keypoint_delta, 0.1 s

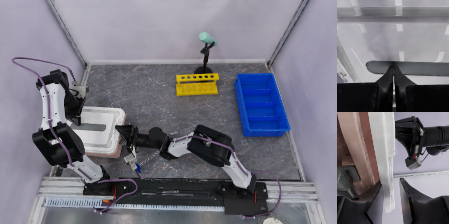R -248 799 372, -99 -9 9, 9 -100 0, 23. L -426 793 411, 1 100 3, 99 0 -11, 0. Camera 967, -3 87 50, 100 4 0

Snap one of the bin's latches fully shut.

R508502500499507499499498500 L499504500500500495500500495
